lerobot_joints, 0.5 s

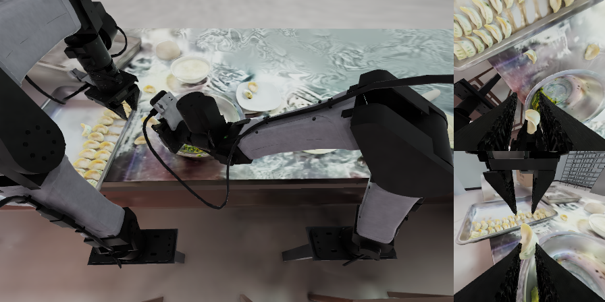R joints 62 114 69 26 1 1, 274 225 155, 47 82 -31, 87 -50 0, 22. L joints 4 98 92 -84 0 -57, 307 306 175, 2 1 -100, 88 -48 1, 36. Camera -59 51 541, 54 -2 -84, -2 -100 1
{"right_j1.pos": 61.9, "right_j2.pos": 113.9, "right_j3.pos": 69.4, "right_j4.pos": 26.2, "right_j5.pos": 1.0, "right_j6.pos": 0.7, "right_grip.pos": 23, "left_j1.pos": 4.4, "left_j2.pos": 97.5, "left_j3.pos": 92.4, "left_j4.pos": -83.6, "left_j5.pos": 0.0, "left_j6.pos": -57.5, "left_grip.pos": 38}

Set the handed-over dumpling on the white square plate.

{"right_j1.pos": 53.2, "right_j2.pos": 106.8, "right_j3.pos": 66.1, "right_j4.pos": 19.9, "right_j5.pos": -2.8, "right_j6.pos": 0.4, "right_grip.pos": 23, "left_j1.pos": 11.1, "left_j2.pos": 104.6, "left_j3.pos": 97.7, "left_j4.pos": -83.2, "left_j5.pos": -0.2, "left_j6.pos": -45.6, "left_grip.pos": 39}
